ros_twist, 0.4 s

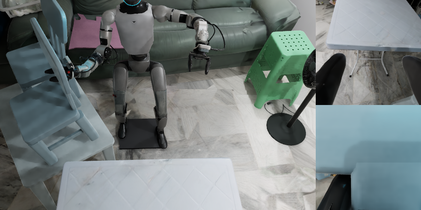R 381 -396 993, 47 -82 32, -87 -49 0, 46. L 418 291 1058, 91 -15 -39, -10 -99 13, 68. Camera 1338 34 2011, -61 5 -79, 4 100 3

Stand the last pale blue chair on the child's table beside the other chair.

right_twist: {linear: {x: -0.019, y: 0.042, z: -0.033}, angular: {x: -0.07, y: -0.06, z: -0.01}}
right_gripper: {position: 0.000}
left_twist: {linear: {x: 0.000, y: 0.000, z: 0.000}, angular: {x: 0.00, y: 0.00, z: 0.00}}
left_gripper: {position: 0.069}
